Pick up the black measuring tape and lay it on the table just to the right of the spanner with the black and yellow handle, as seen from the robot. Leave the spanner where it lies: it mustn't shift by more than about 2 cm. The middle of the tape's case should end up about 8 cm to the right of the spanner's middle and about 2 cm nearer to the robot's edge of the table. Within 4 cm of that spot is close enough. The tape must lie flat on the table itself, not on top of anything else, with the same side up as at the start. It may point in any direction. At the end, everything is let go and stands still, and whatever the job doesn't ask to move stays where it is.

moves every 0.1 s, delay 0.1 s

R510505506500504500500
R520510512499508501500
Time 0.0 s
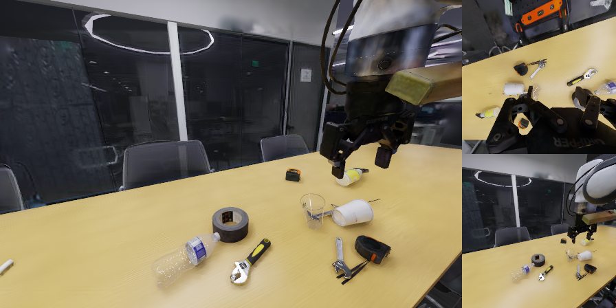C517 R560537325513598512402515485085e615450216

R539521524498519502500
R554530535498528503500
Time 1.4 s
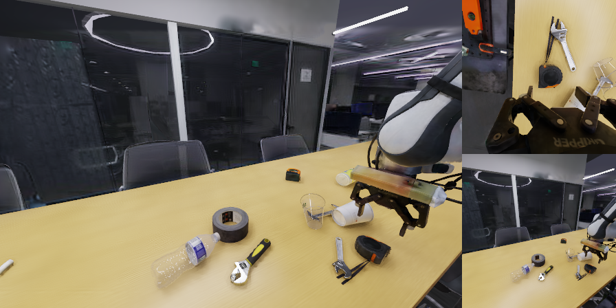C517 R600590348500600500445500584085e604442265

R502506507500503499500
R503500507
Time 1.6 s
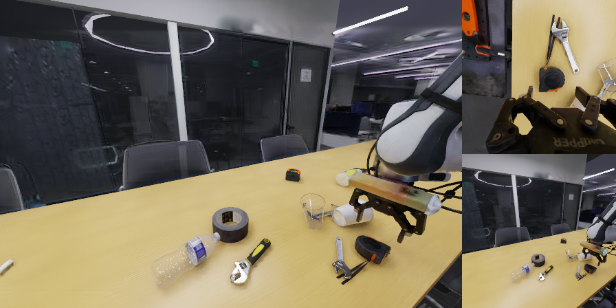C517 R600592348499600499446500584085e604442268

R503499507
R503500505
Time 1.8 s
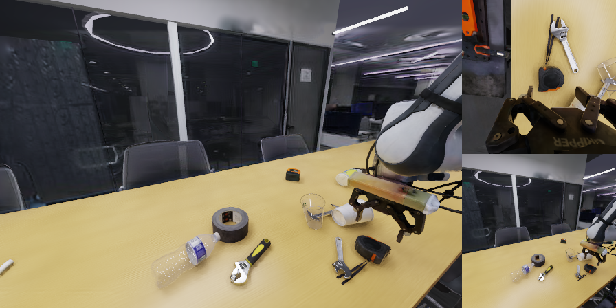C517 R600592349500600500447500585085e605442268

R503500504
R502501502
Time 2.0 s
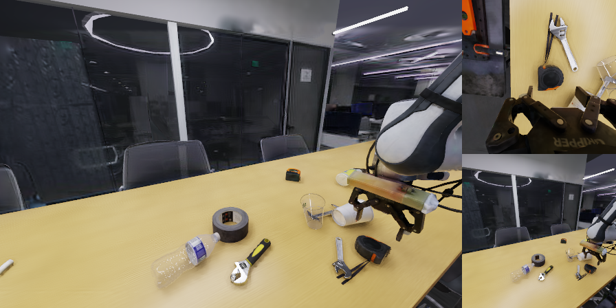C517 R601591349500600500447500585085e605442268

hold
hold
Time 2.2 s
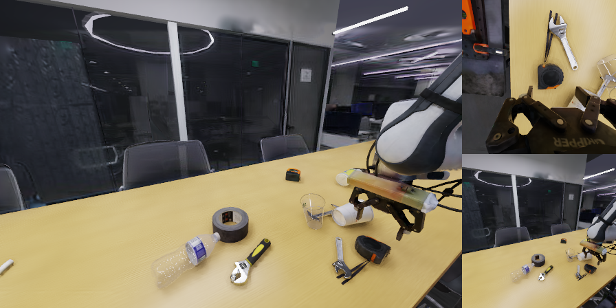C517 R601591350500600500448500585085e605442269

hold
hold
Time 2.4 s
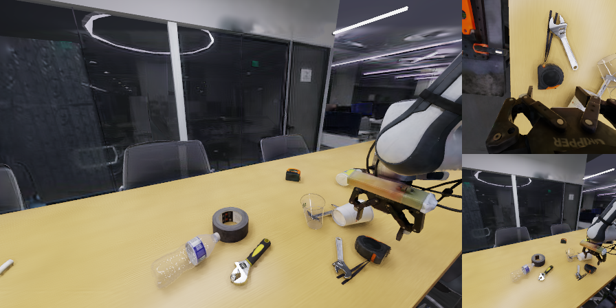C517 R601592350500600500448500585085e605442269

hold
hold
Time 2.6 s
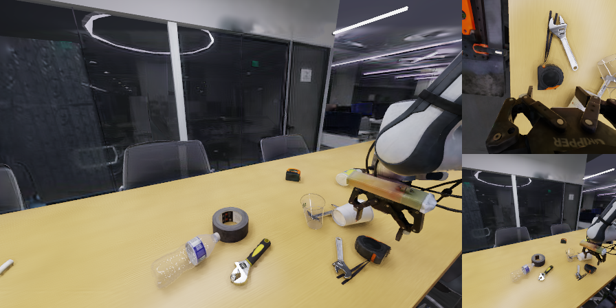C517 R601592350500600500448500585085e605442269

hold
R498509502
R497518503500499500500
R497526503
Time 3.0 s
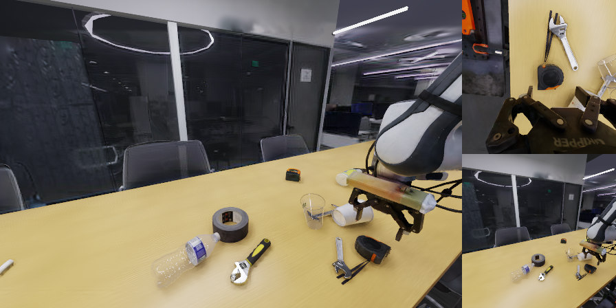C517 R601593350501600500447501585085e605443271

R497531503
R498530503
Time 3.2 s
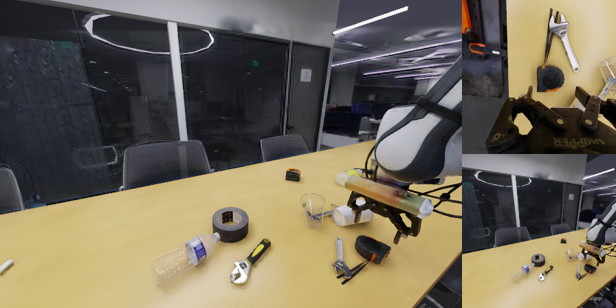C517 R600597350501600500447501585085e605444275

R499526503
R500522503
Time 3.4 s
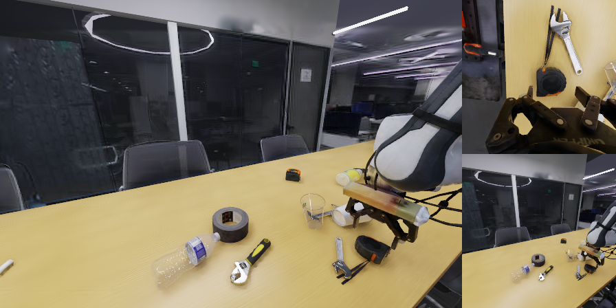C517 R600601350501600499447501585085e606445279

R501520503
R502519503
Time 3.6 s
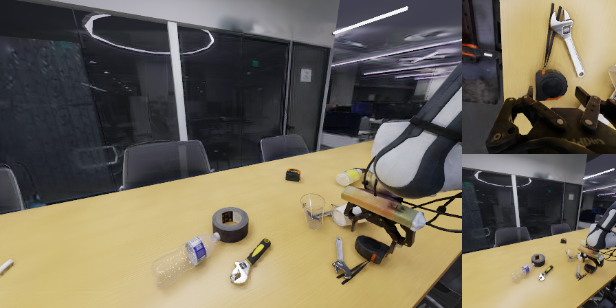C517 R599604350500600499447501585085e607446282

R503520502
R503519502
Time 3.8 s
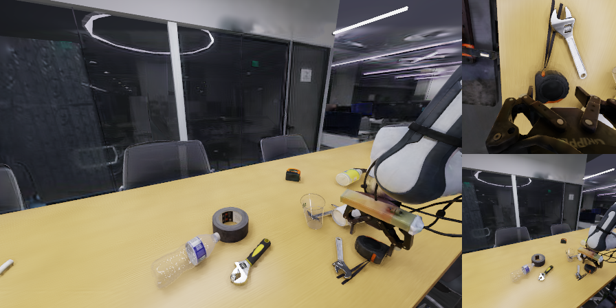C517 R599606350500600499447501585085e607447285

R502519502
R501513502
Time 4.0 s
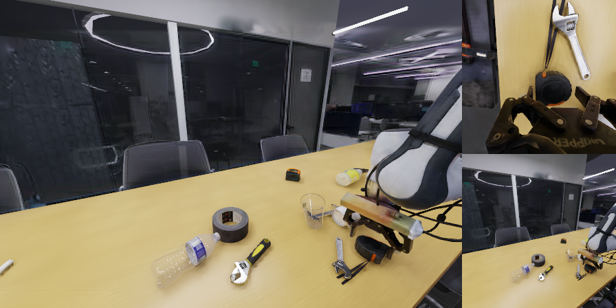C517 R600609350500600499447501585085e608449288

R500508502
R499503502
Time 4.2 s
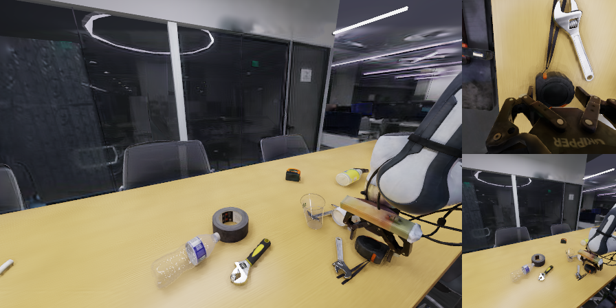C517 R600611350500600499447501585085e608450290

R500501502
R500500501501499500460
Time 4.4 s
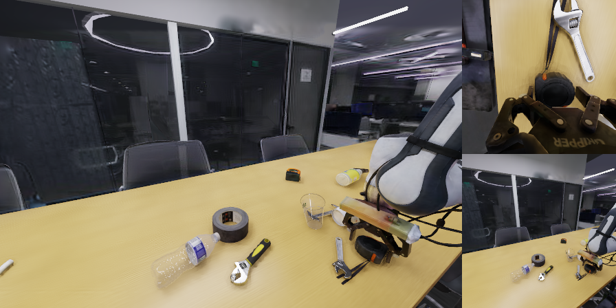C517 R600611350500600499447501585085e608450291

R500500501501499500460
R500500500500500500460
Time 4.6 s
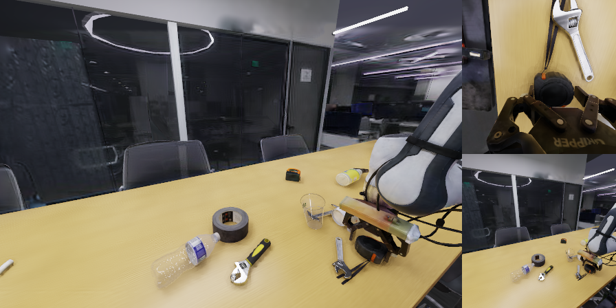C517 R600611351500600500447500585072e608450291

R500500499500500500460
R500500499500500500460
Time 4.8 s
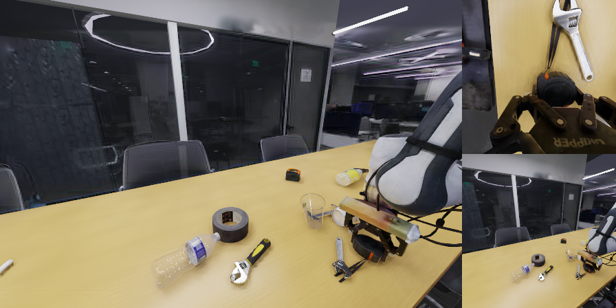C517 R600611351500600500447500585070e608450291

R500500499500500500460
R500500499500500500460
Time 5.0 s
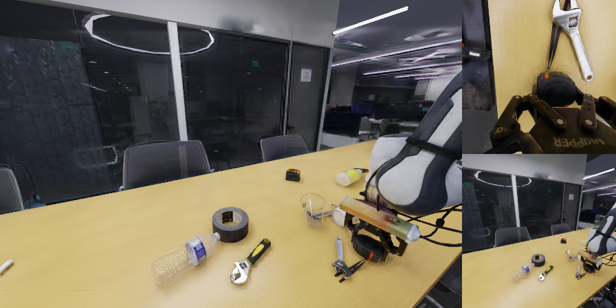C517 R600611351500600500447501585070e608450291

hold
hold
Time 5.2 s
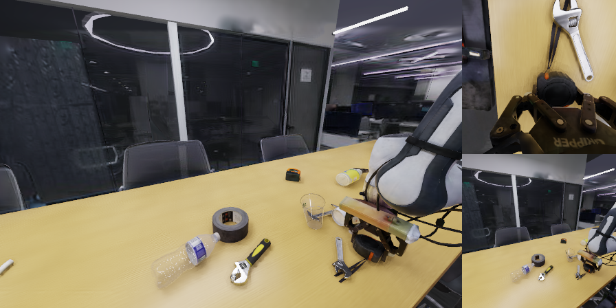C517 R600611351500600500447501585070e608450291

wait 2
R500499499500493500490
R500497499500486500490
R500492499500480501490
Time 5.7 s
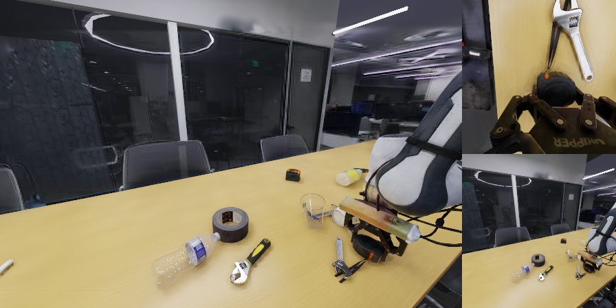C517 R600611351501600500444501583070e608450291

R501487499500478501490
R502471499500479501490
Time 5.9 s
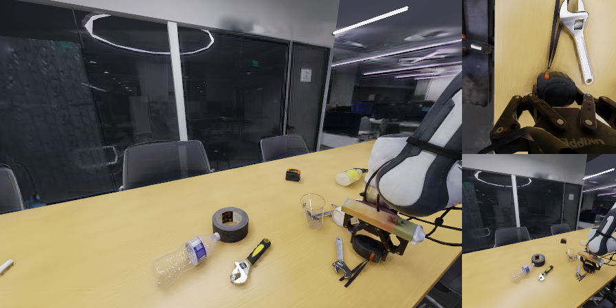C517 R599611351500600500435500576070e608450290

R503455499500480500490
R504438497500482499490
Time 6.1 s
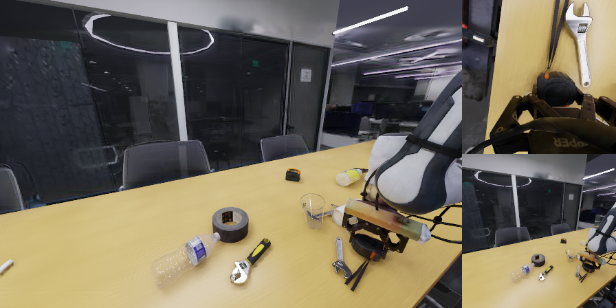C517 R599608352499600500429499570070e608449288

R505427495500483499490
R505430492500485499490
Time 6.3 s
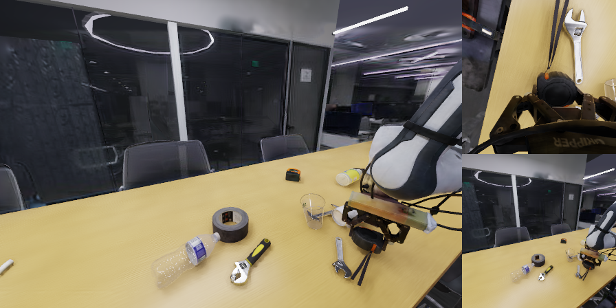C517 R599600353499600500423499564070e607446280

R506438489500487499490
R505458487500491499490
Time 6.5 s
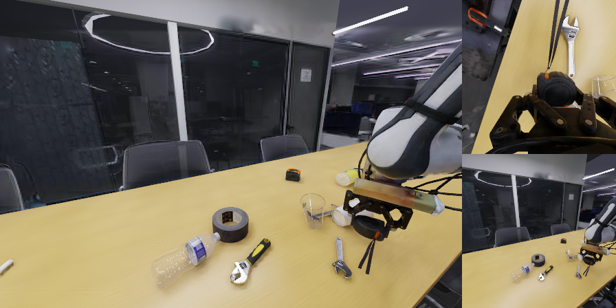C517 R599591354500600501420499560070e605443272

R503475486499494499490
R500487486498496500490
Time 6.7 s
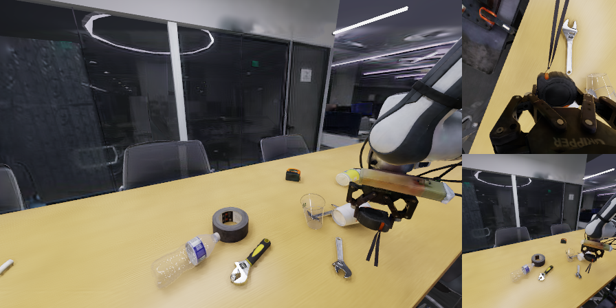C517 R600586354501600501418500558070e604442267

R499493487498497501490
R499494490498497501490
